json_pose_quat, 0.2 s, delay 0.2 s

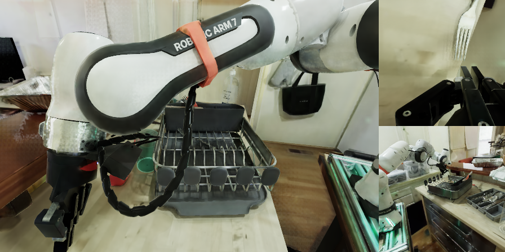R 654 521 71, -3 39 -92, -48 80 36, 10. Camera 387 614 397, 36 -82 -44, -91 -41 3
{"arm": {"position": [0.654, 0.521, 0.071], "rotation": [0.035, -0.248, 0.948, 0.197], "gripper": 0.010}}

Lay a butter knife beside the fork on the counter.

{"arm": {"position": [0.641, 0.471, 0.174], "rotation": [0.016, -0.229, 0.955, 0.190], "gripper": 0.016}}
